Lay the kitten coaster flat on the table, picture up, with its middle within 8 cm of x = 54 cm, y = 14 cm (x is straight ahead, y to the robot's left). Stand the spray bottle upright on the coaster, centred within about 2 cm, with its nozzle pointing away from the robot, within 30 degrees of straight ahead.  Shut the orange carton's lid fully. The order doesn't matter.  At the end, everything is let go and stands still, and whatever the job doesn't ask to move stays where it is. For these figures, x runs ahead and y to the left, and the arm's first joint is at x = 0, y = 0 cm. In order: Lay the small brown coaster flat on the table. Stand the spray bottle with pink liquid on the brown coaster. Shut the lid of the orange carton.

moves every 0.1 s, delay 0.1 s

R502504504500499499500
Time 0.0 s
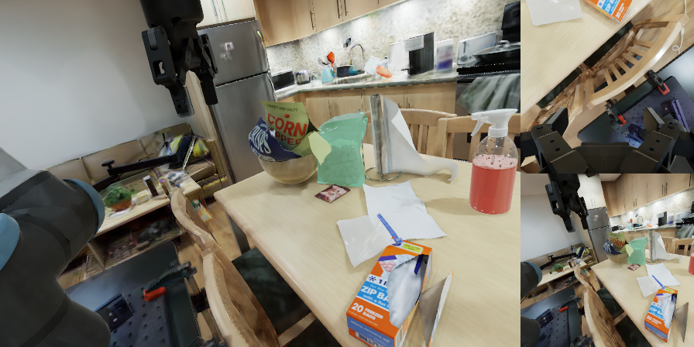C522 R476514348495600500479499402085

R505508508500498497500
R511518518499494494500
R515527525498492491500
R520537536498489488500
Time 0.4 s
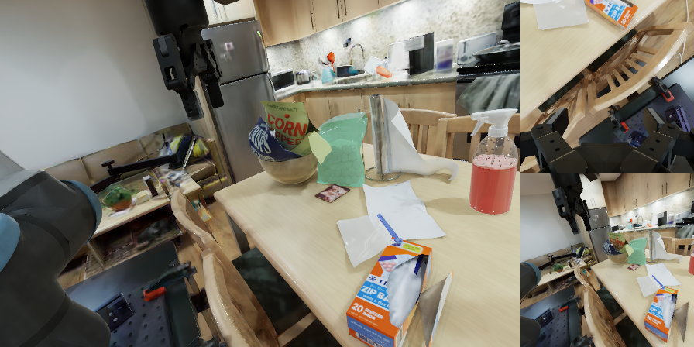C522 R479518352501600500483500401085

R522542540499488486500
R524545544499487486500
R524546543499487486500
R524546544500487486500
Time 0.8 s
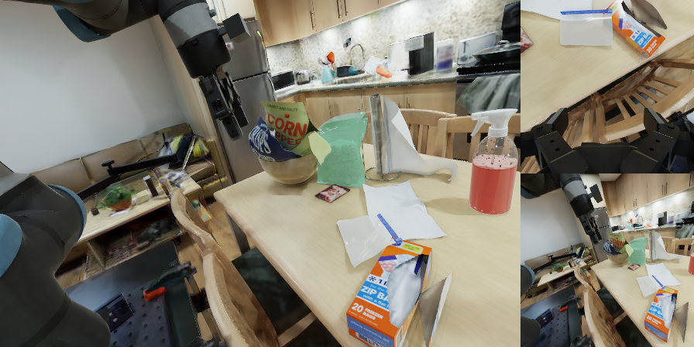C522 R487532367519598500498500400085

R524546543500487485500
R524546543501487485500
R523546543501487485500
R523547543502487486500
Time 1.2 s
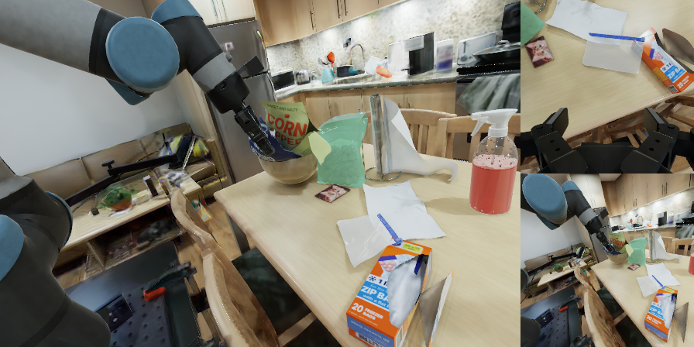C522 R497547383537593506514501401085

R523546543502487486500
R523546543503487486500
R523546544504487486500
R523546543504487486500
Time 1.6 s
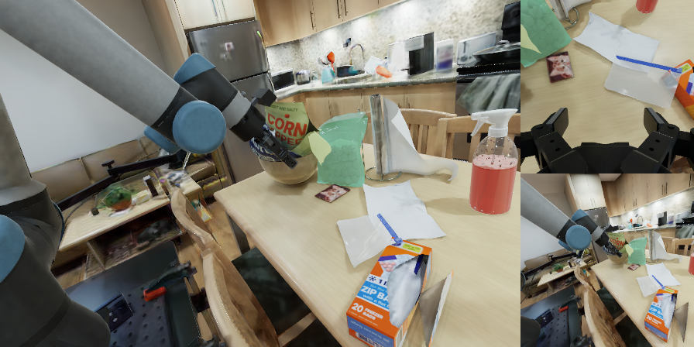C522 R506562399552583517530500405085

R524546544505487487500
R523547544505488488500
R522548546505489489500
R520551546504491491500
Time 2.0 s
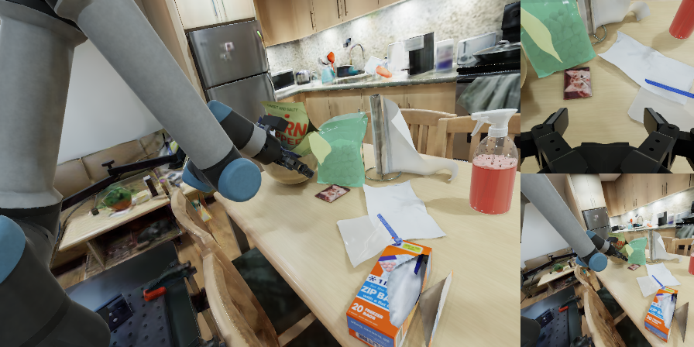C522 R515578415562572531545500411085

R519552547504492493500
R516555546503495496500
R514556545501497497500
R514549537
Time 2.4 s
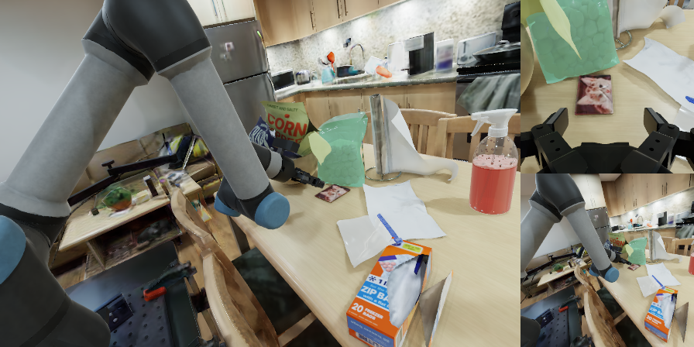C522 R522597432565565540552500415085

R515542529
R514528517
R511521511
R506510504
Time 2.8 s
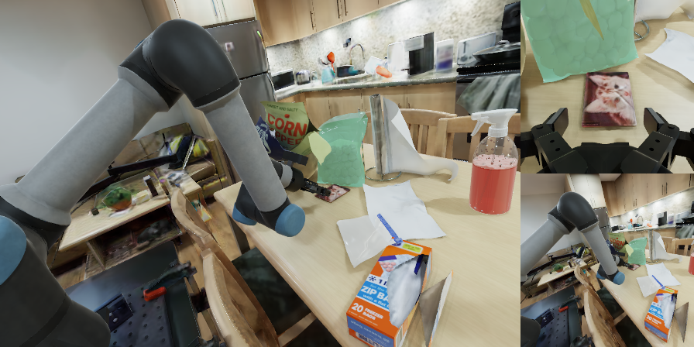C522 R527609442565564541553500415085

R501506501
R499503499
R498503499
R499503499
R499503499
R499503499
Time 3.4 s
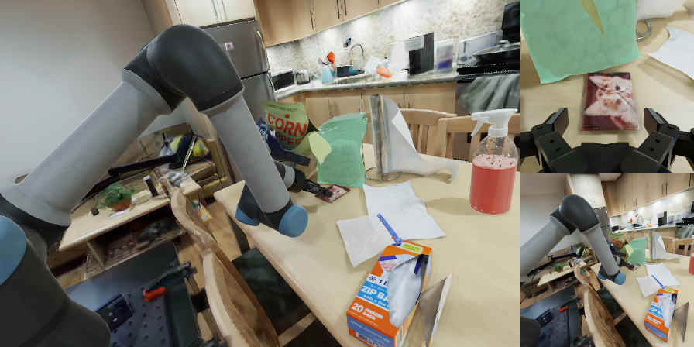C522 R528611443565564541553500415085

R499502499
hold
hold
hold
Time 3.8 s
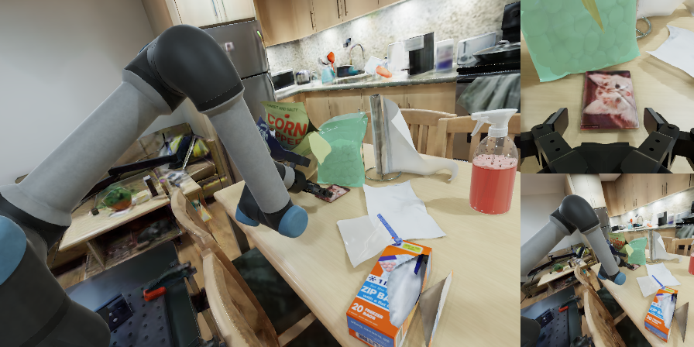C522 R528611443565564540553500415085

R502502499500499501500
R505503499
R509506501500498500500
R511508503
R510508504
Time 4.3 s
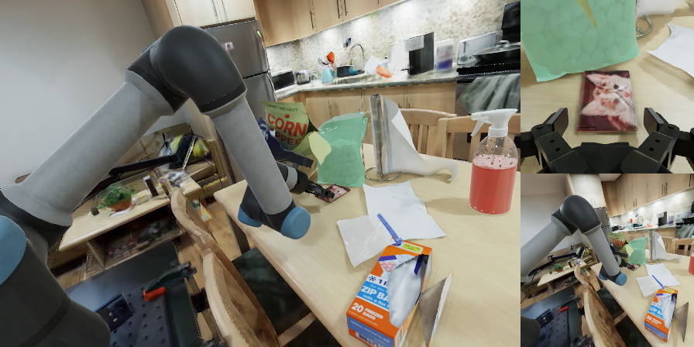C522 R530613443564565541554500416085

R508507504
R505503503
R503501502
hold
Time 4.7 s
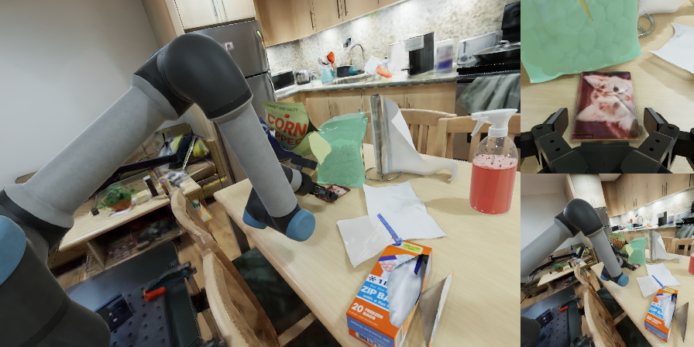C522 R532615444564565541554500416085

hold
R501499501500500500460
R501499500500500500460
R501499500500500500460
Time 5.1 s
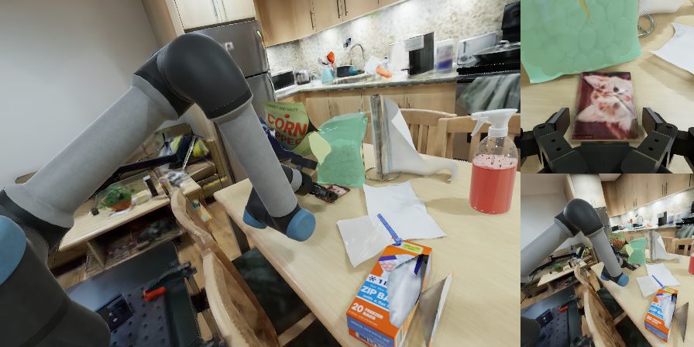C522 R532615444564565541554500416076

R500499500500500500460
R500499500500500500460
R500499500500500500460
hold
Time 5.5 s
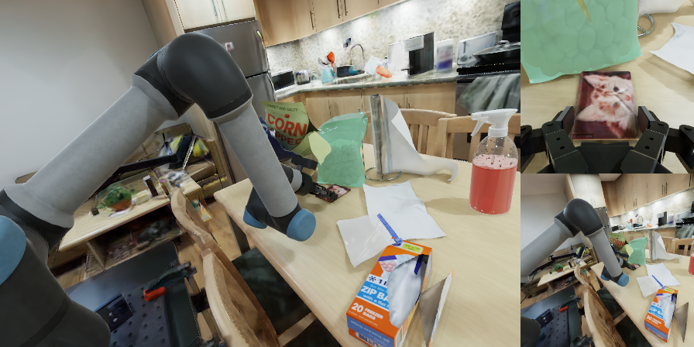C522 R533615444564565541554500416071

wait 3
R499494498
R497489496
R493481489500494500490
R489477482500489500490
R484482473501479500490
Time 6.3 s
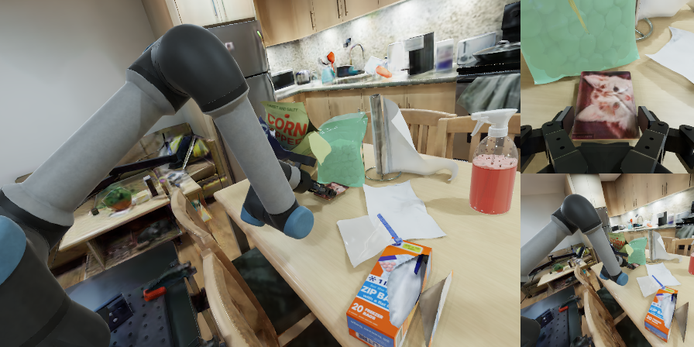C522 R531611442562565544558500418071

R481491470501474500490
R479498467500470500490
R479498467500470499490
R478498466500469499490
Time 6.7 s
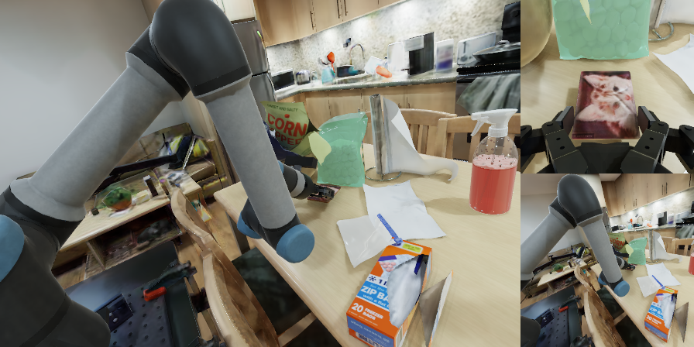C522 R524608431545565561581500441071

R478499465501469500490
R478499465500469500490
R479499465500470500490
R479499465500469499490
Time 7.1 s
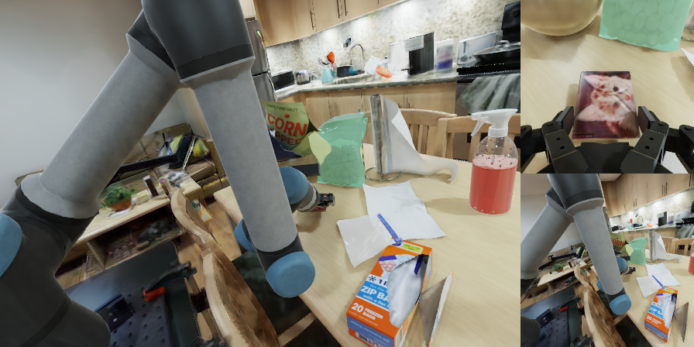C522 R516608418518565574597501476071

R479499465501469499490
R481502469501473499490
R483505473500476499490
R489511482500485500490
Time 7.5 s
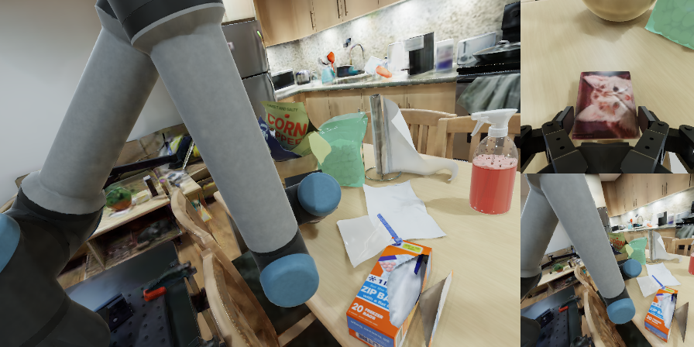C522 R509608406490564576599501512071

R494515488500490500490
R499517495500497500490
R499516498
R500510499
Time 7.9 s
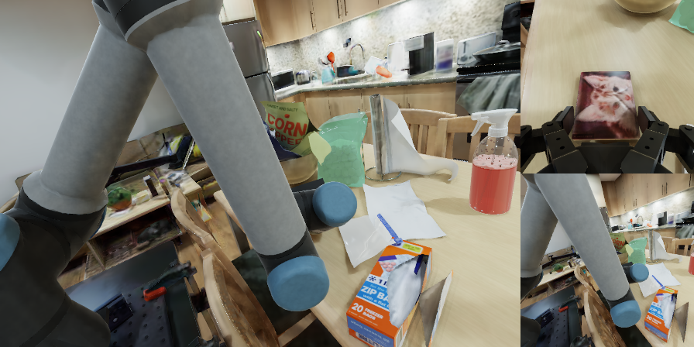C522 R506613402481564574597500524071

R500506500
R501502500
R501502500
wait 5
R500500500500499500514
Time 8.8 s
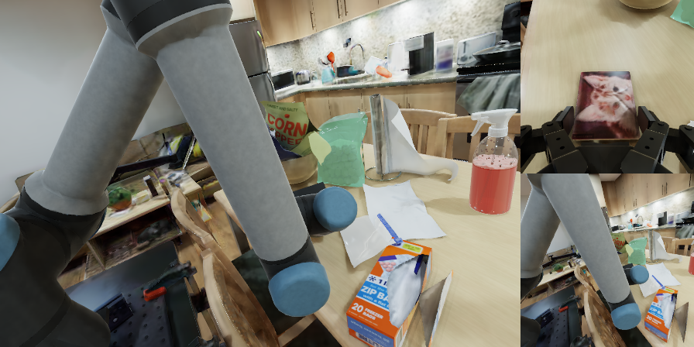C522 R506615402481564574597500524071

R500500500500499500514
R500499500500500500514
R500497500500500500507
R500492500
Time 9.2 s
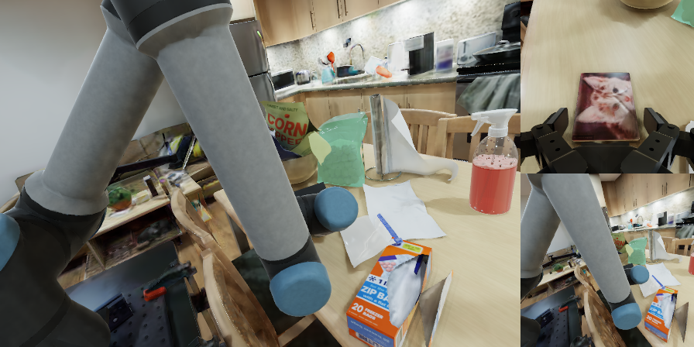C522 R506615402481565574597500524085

R500487500
R503471500
R505458499498498499500
R519449497493494498500
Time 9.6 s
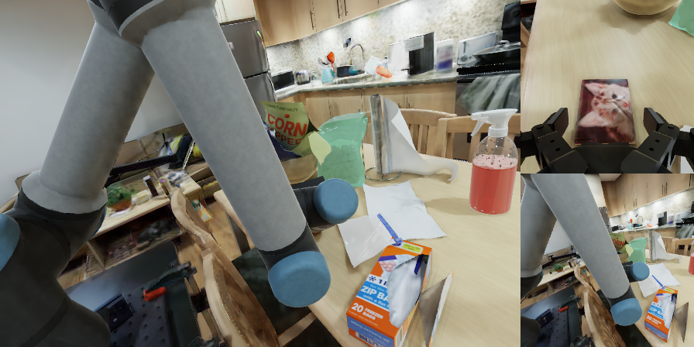C522 R507609402481565574597501525085

R532451496488489496500
R547456495484485494500
R552460494483482493500
R556461493482481491500
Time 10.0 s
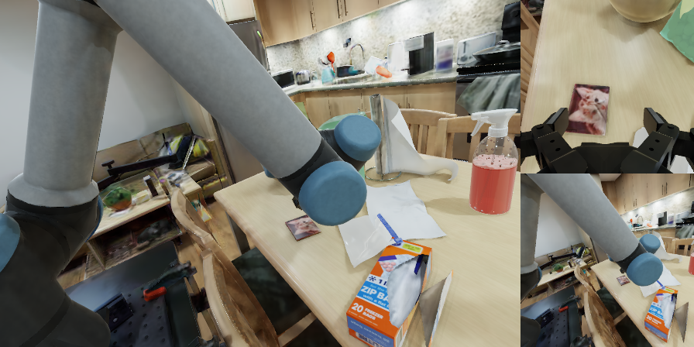C522 R519592401475576560593501537085

R557461493482481490500
R557461494483482489500
R557461494483482489500
R556462494484481488500
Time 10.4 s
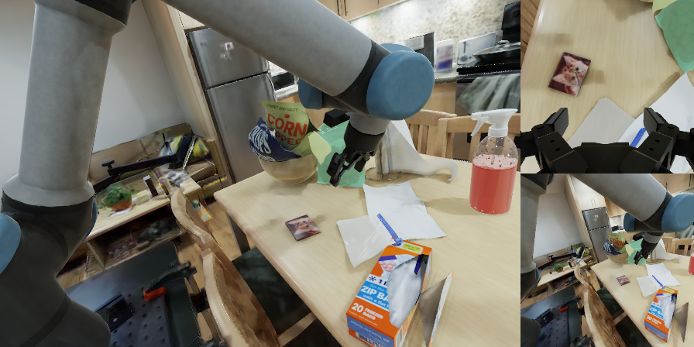C522 R540579398475590536582500558085

R556463494484481487500
R556464494486481486500
R555464494486482486500
R556465494487482485500
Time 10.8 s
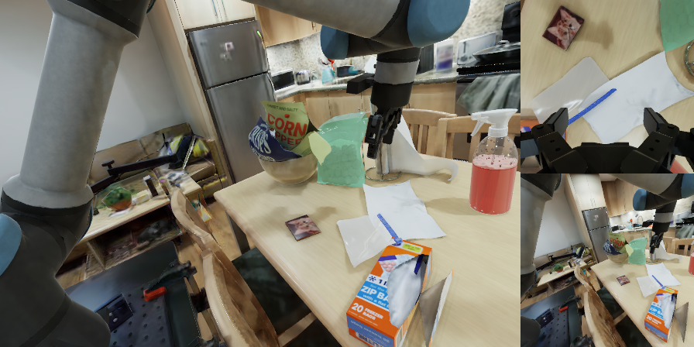C522 R561565396486598513566500575085

R558466494488482485500
R562473494490482485500
R565477494491483485500
R569487494492485486500
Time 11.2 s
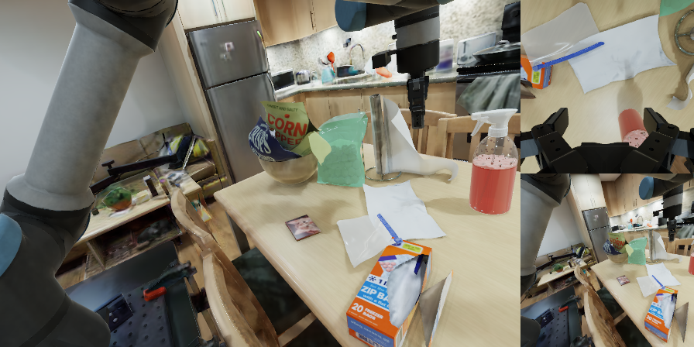C522 R584553394505600498549499587085

R571492493493487487500
R567500494495489490500
R561501494496491491500
R543503496497494495500
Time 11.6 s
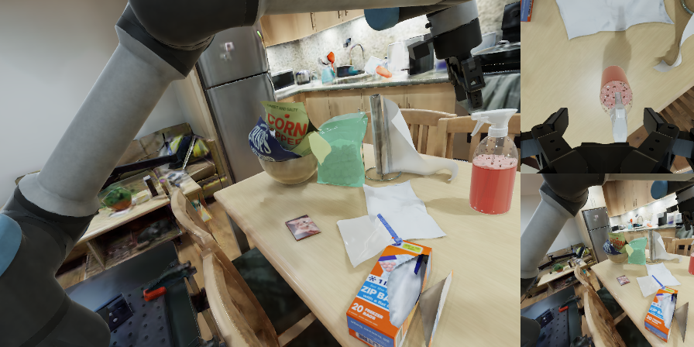C522 R609550392522597493534500594085

R528503496498496497500
R511503498
R504502499
R500502500
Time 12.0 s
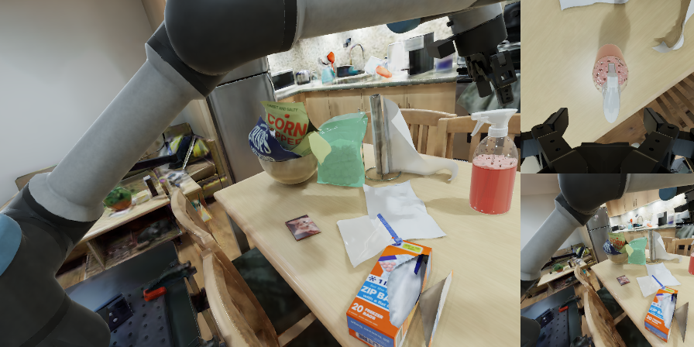C522 R619550391526596492530500595085

hold
R499502500
R499502500
hold
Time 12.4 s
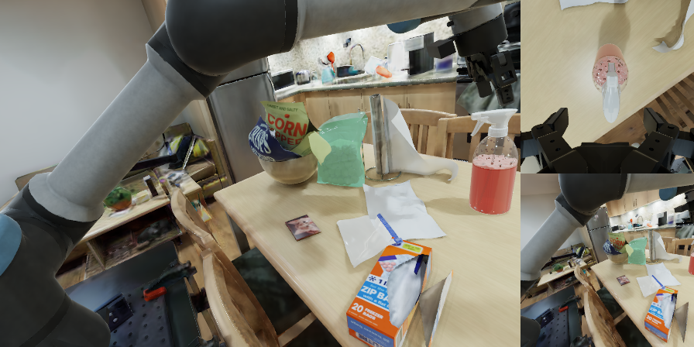C522 R619551391526596492530500595085

hold
hold
hold
R501504501500500500479
R501508502500500500479
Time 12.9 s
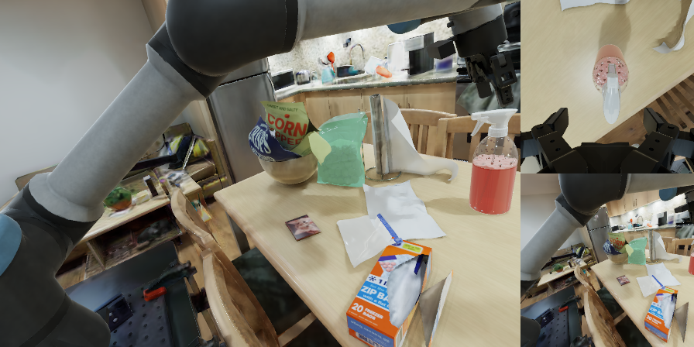C522 R619551391526596492530500595083

R504520503500500500482
R506528504
R508534503500501500492
R508532502500501499492
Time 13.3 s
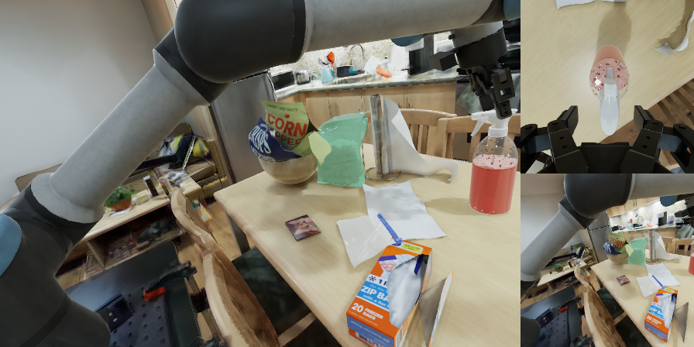C522 R620558392526596492530500595063

R507524501500501499493
R505518500
R502508500
R501504499
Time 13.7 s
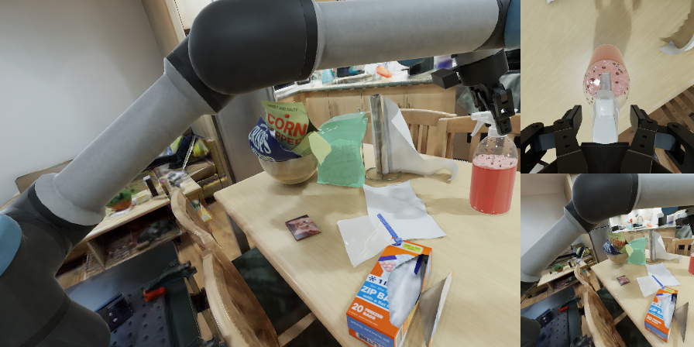C522 R622567392526596491531500595055

hold
hold
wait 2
R500500500500500500460
R500500500500500500460
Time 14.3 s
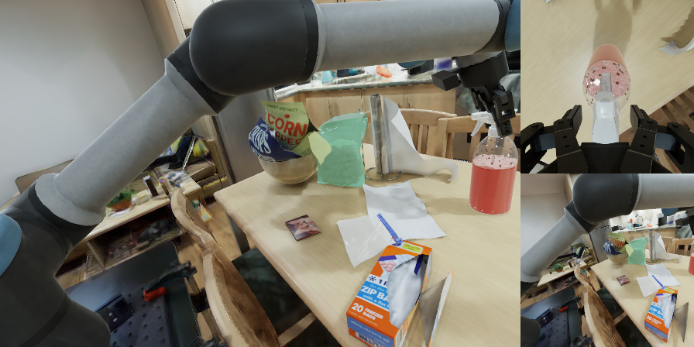C522 R622567392526596491531500595054

R500500500500500500460
R500500500500500500463
R500500500500500500470
R500500500500500500470
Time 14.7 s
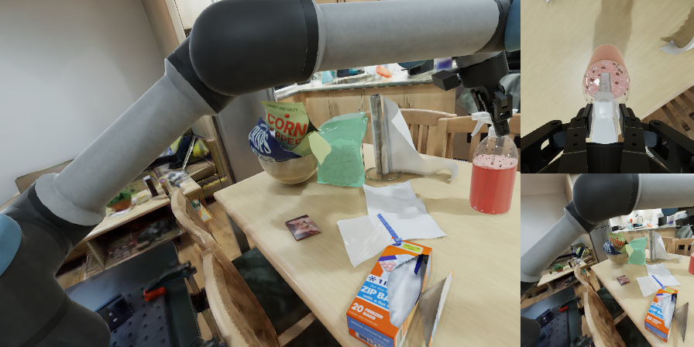C522 R622567392526596491531500595030

R500500500500500500470
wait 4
R498495500
R496489501
R488475502
R483462503500502500490
R472454505500507499490
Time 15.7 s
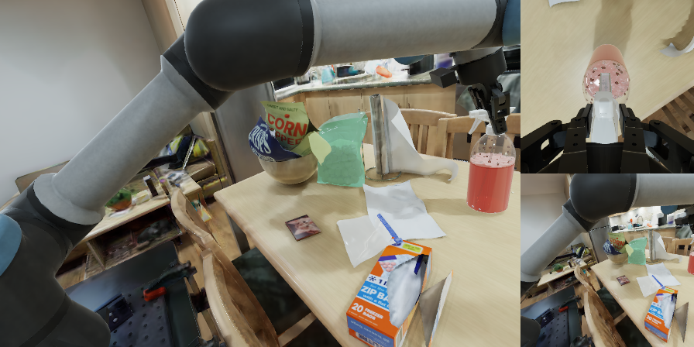C522 R620564392525596491531501595030

R466454507500512499490
R456466508500520499490
R452476509500526499490
R448488509500530498490
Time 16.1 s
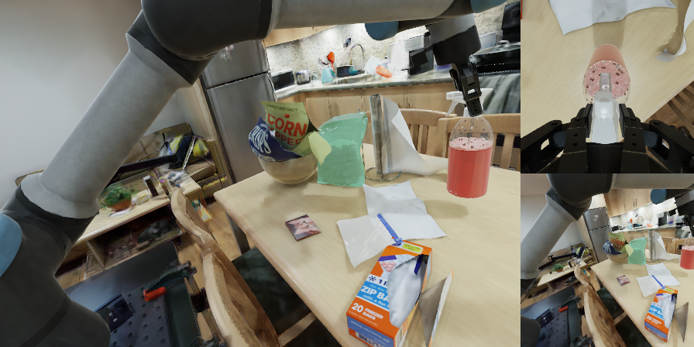C522 R607553393523596486547501588030

R448489509500531498490
R448491509500531498490
R448491509501532499490
R448491509501532499490
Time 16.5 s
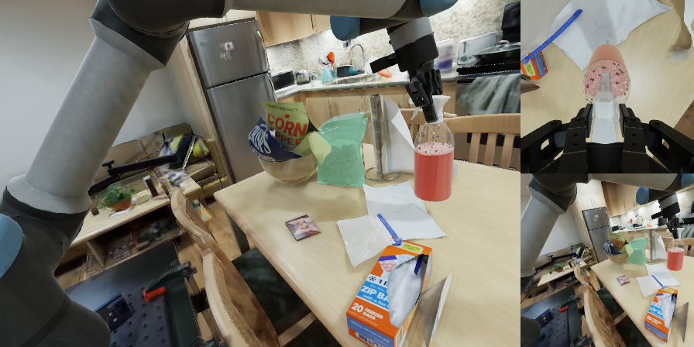C522 R588552396516596478577502563030

R448491509500532499490
R448492509500531499490
R447492509500531498490
R447493509500532498490
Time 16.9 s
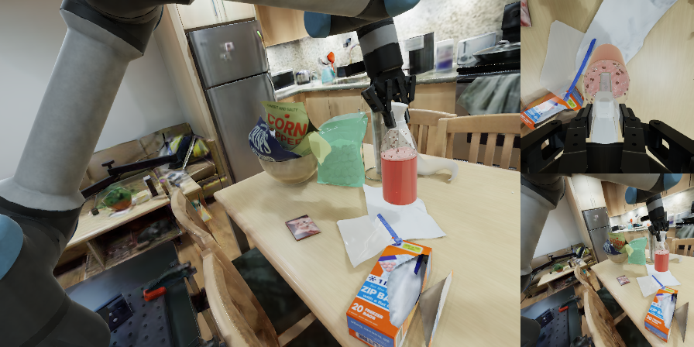C522 R569552398506596473596502528030

R447493510500532499490
R447493510500532499490
R447493510501531499490
R447494510500531499490
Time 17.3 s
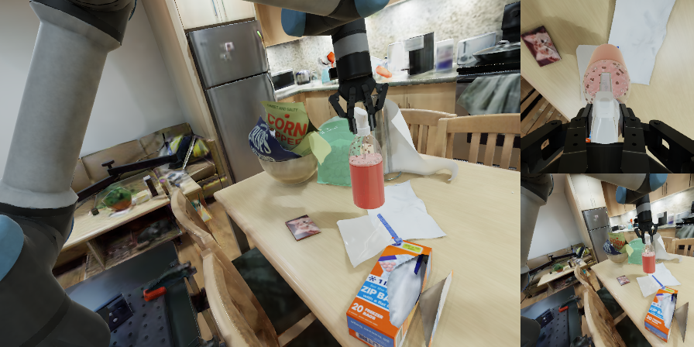C522 R549552401496596472599501488030

R447494510501531499490
R447494510500532499490
R447494510501532499490
R447494510500532499490
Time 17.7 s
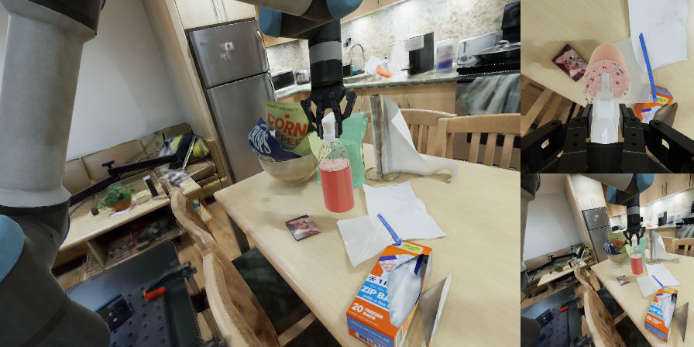C522 R530552404485596475587501451030

R446495510501531499490
R451499509500529499490
R455503509501527499490
R468512507501519499490
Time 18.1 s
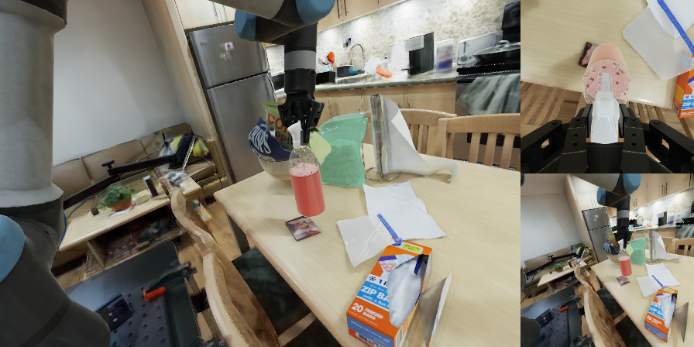C522 R512553406477596482562500422030

R477519506501514499490
R490524504501506499490
R496524503
R500517502
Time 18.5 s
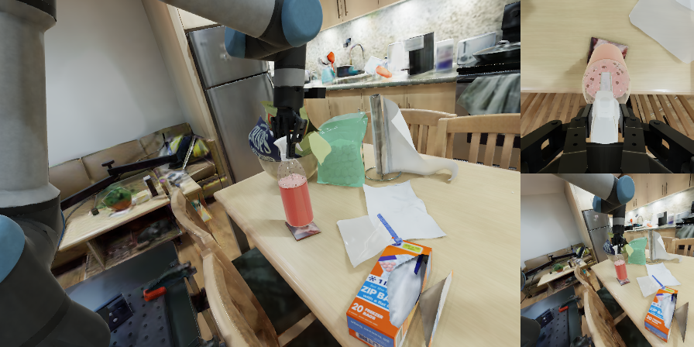C522 R504560408475596486548500412030

R500511501
R499504501
hold
hold
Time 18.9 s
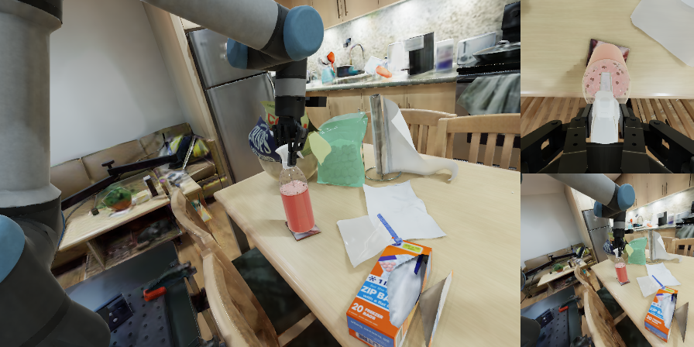C522 R504565408476596487548500413030

R500498502
R500498502
R500498501
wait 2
R501500501
hold
R501501500500500500534
R500501500500500500534
R500500500500500500540
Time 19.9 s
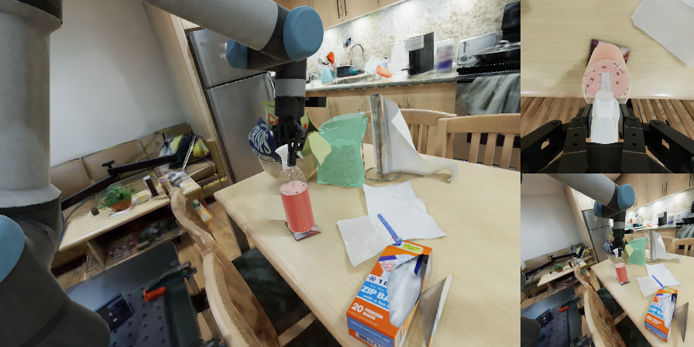C522 R504565408476596487549500413035

R500500500500500500532
R502494501500500500520
R503487502500500500507
R507471504
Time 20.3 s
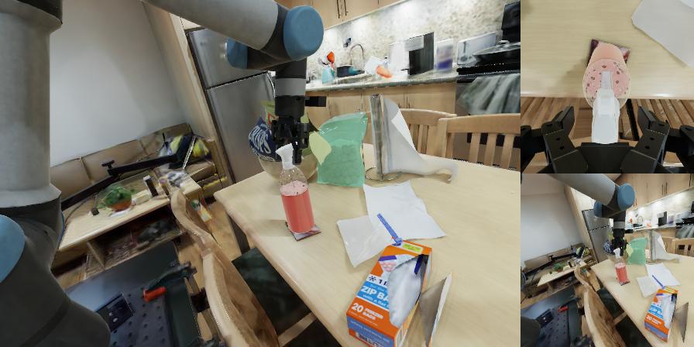C522 R504564408476596487549500413072

R510459505
R513457501500498500500
R514464495500496500500
R519478478500489499500
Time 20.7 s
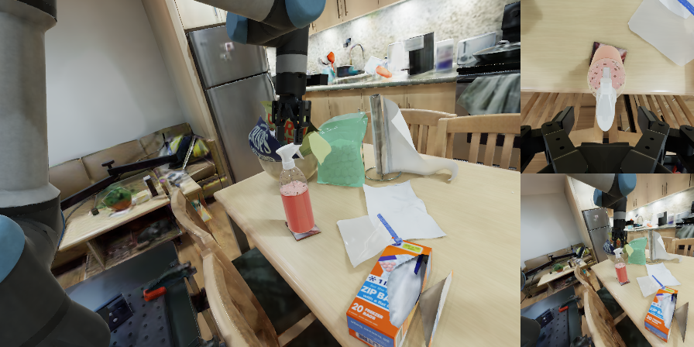C522 R508551409476596487550500413072

R523487466501484499500
R528496451501478498500
R531500446501475498500
R532507443501472498460
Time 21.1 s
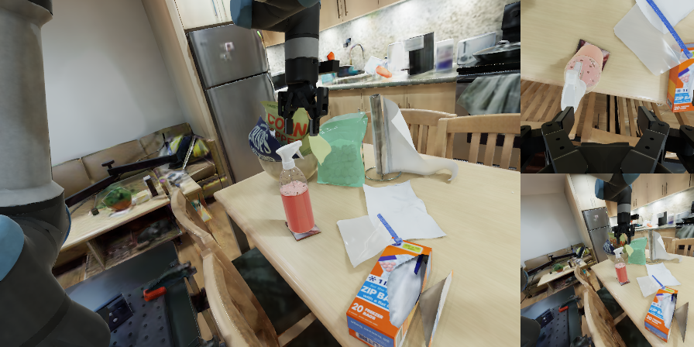C522 R517547397480597483567501425072

R530512445502471498460
R527520447502470499460
R526525449502469499460
R525530451502469499462
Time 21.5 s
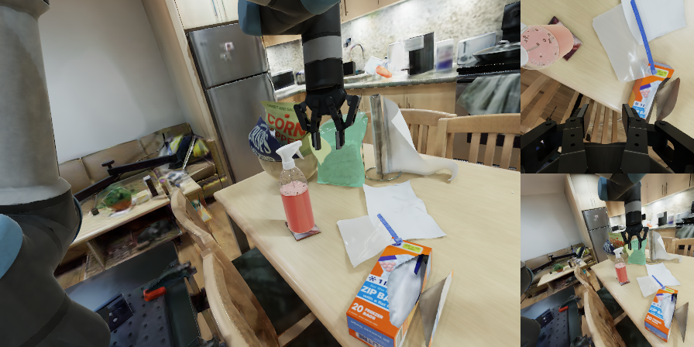C522 R528552378490597480589500455032

R524532452503469499474
R523533452503469499488
R523533452502469500500
R522534452502469501500
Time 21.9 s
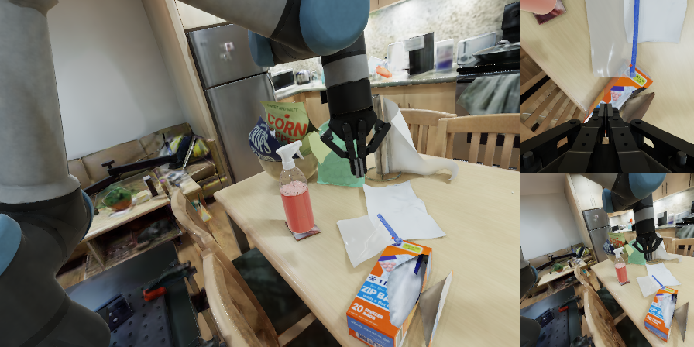C522 R537562361499598482600500492001

R522535452502469501500
R522535452503469501499
R522535452503469501499
R522535452502469502499
